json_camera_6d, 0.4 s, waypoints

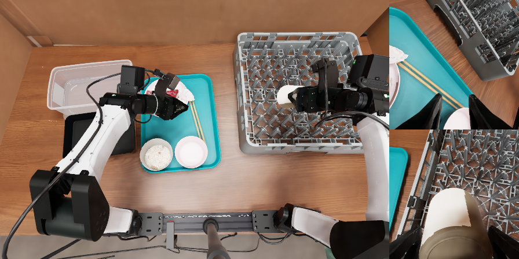R 320 -104 620, -20 -26 94, 97 -17 16, 64. L -41 -77 678, 76 -3 65, 61 38 -70, 29. Camera 792, -1 -33 -95
{"right": {"position": [0.320, -0.104, 0.620], "rotation": [-0.120, -0.949, -0.291, 0.972, -0.172, 0.159], "gripper": 0.064}, "left": {"position": [-0.041, -0.077, 0.678], "rotation": [0.223, -0.924, -0.312, 0.608, 0.382, -0.696], "gripper": 0.029}}

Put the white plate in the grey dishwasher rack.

{"right": {"position": [0.427, -0.102, 0.614], "rotation": [0.089, -0.996, 0.026, 0.996, 0.088, -0.033], "gripper": 0.060}, "left": {"position": [-0.045, -0.059, 0.710], "rotation": [0.559, -0.662, -0.499, 0.628, 0.731, -0.267], "gripper": 0.028}}
